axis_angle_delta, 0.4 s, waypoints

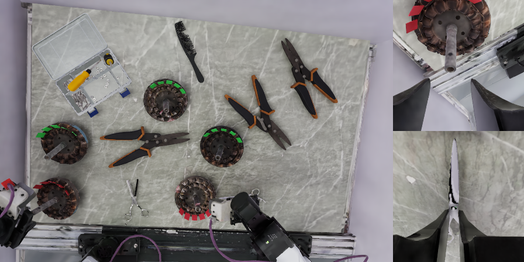R 167 -140 27, -3 20 -98, 100 4 -2, 12. L 159 491 158, 3 -24 -97, -48 -86 20, 52. Camera 477 96 804, -10 -8 -99, 5 -100 8

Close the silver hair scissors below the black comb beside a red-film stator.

right position: 0.2 -0.5 -0.9; rotation: -0.66 -0.35 -0.66 2.3; gripper: 0.0
left position: 0.0 0.0 0.0; rotation: -0.58 0.67 -0.46 0.1; gripper: 5.2
